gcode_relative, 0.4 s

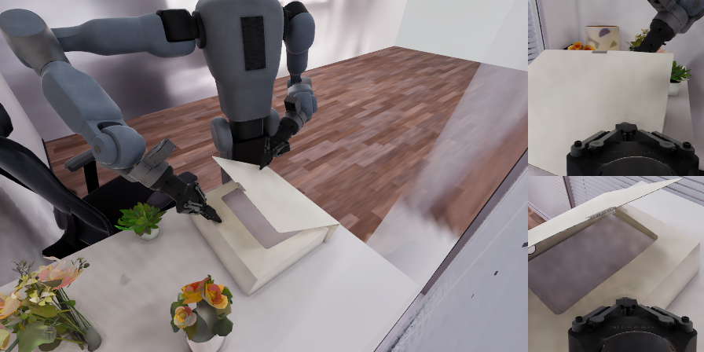R 434 -253 69, 36 58 -74, 85 -53 -1, 0. L 313 -74 104, 50 -79 -35, -84 -54 0, 0. Camera 903 -339 592, -71 33 -63, 42 91 0

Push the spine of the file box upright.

T1 G91 G1 X8.8 Y-42.7 Z-10.9 A0.2 B-0.3 C0.2 S0.0
T2 G91 G1 X-16.4 Y74.6 Z-24.5 A-0.7 B-0.2 C0.2 S0.0
